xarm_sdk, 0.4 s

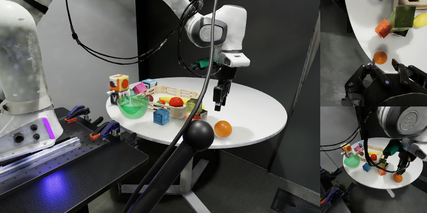R 527 -364 131, 1 3 -100, 99 17 1, 54. Camera -168 -680 437, 69 62 -39, 67 -74 0
arm.set_servo_cartesian([527.4, -364.4, 130.6, 179.3, -1.3, 99.7])
arm.set_gripper_position(549)

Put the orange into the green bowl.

arm.set_servo_cartesian([534.0, -380.9, 107.2, 180.1, -0.2, 100.0])
arm.set_gripper_position(546)
